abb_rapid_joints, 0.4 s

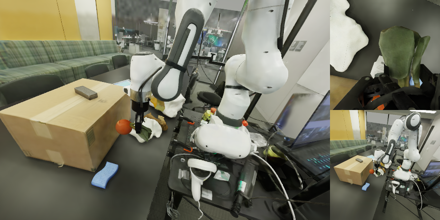R joints 22 13 -2 -152 -1 167 -1, 393 143 203, 0 0 -100, -37 93 0, 52. Camera 193 564 614, 17 -83 -53, -95 -29 15
MoveAbsJ [22.3,13.3,-2.4,-152.1,-1.0,166.6,-1.1], vmax, fine, tool0;
g_MoveTo 51.9;

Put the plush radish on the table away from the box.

MoveAbsJ [21.3,40.1,-1.1,-141.1,3.4,182.0,6.0], vmax, fine, tool0;
g_MoveTo 12.1;
